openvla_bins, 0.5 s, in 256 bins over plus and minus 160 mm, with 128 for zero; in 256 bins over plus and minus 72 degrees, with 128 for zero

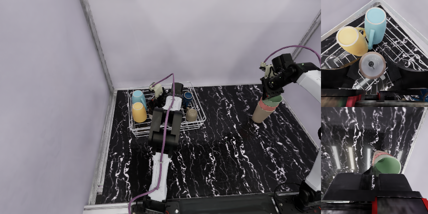R 537 -51 878, 2 22 98, 99 -16 1, 5. L -34 -2 962, -70 -5 72, 56 -65 51, 87. Camera 836, 0 -64 -77

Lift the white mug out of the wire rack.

128 128 128 128 129 128 133 128 128 128 128 128 128 75
